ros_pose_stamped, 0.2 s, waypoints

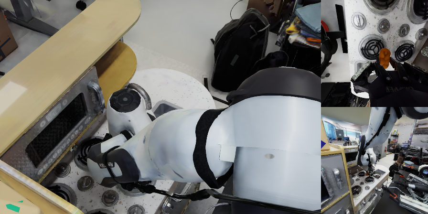R 641 35 88, 15 -9 -98, 97 19 13, 39. Camera 275 432 983, 33 -54 -78, -85 -52 0
pose: {position: {x: 0.6405, y: 0.0354, z: 0.0883}, orientation: {x: 0.637, y: 0.765, z: 0.015, w: 0.087}}
gripper: {position: 0.0391}

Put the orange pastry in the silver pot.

pose: {position: {x: 0.6199, y: -0.0378, z: 0.0913}, orientation: {x: 0.568, y: 0.815, z: 0.015, w: 0.112}}
gripper: {position: 0.0000}
